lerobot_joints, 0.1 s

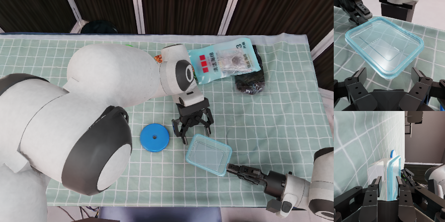R joints -16 28 -21 -154 73 95 43, 295 -224 58, 29 92 -25, 8 24 97, 26. L joints -19 41 -8 -103 -35 108 103, 394 -104 39, -68 -36 -64, -46 89 0, 78. Camera 175 -4 837, 36 2 -93, 10 -99 2
{"right_j1.pos": -15.8, "right_j2.pos": 27.8, "right_j3.pos": -21.1, "right_j4.pos": -153.5, "right_j5.pos": 73.1, "right_j6.pos": 95.4, "right_j7.pos": 42.9, "right_grip.pos": 31, "left_j1.pos": -19.3, "left_j2.pos": 41.5, "left_j3.pos": -8.0, "left_j4.pos": -103.4, "left_j5.pos": -35.1, "left_j6.pos": 107.5, "left_j7.pos": 102.9, "left_grip.pos": 92}

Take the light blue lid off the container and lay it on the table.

{"right_j1.pos": -15.8, "right_j2.pos": 27.3, "right_j3.pos": -21.3, "right_j4.pos": -153.8, "right_j5.pos": 73.0, "right_j6.pos": 95.5, "right_j7.pos": 43.0, "right_grip.pos": 30, "left_j1.pos": -19.3, "left_j2.pos": 41.5, "left_j3.pos": -7.9, "left_j4.pos": -103.3, "left_j5.pos": -35.1, "left_j6.pos": 107.4, "left_j7.pos": 102.9, "left_grip.pos": 92}
